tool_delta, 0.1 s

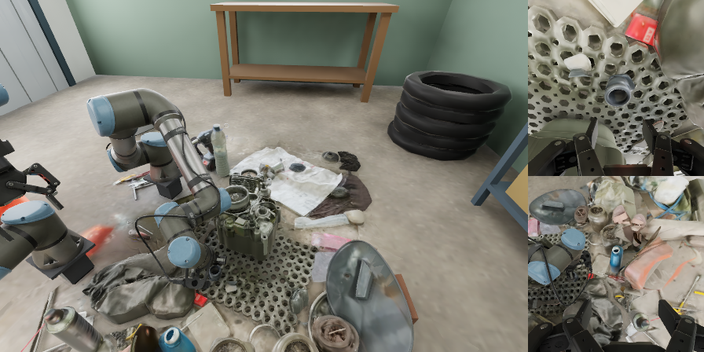R -459 379 329, 42 88 -20, -45 1 -89, 87. L -194 810 522, 4 89 46, -100 0 9, 62. Camera 926, 0 61 79, 100 0 0

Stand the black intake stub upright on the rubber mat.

L492499482500500500500
